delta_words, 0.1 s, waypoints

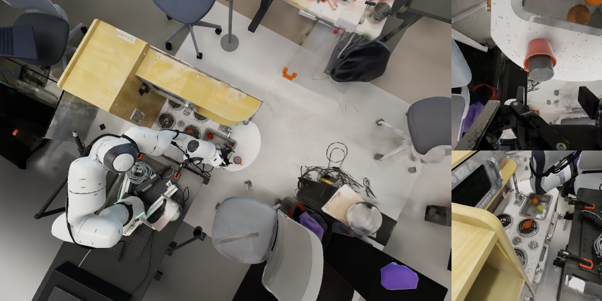R 42 1158 47, 59 79 -14, 22 0 98, 70. Camera 1275, 0 100 8, 100 0 0

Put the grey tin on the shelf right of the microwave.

R right 20 down 30 near 10 tipaway 0
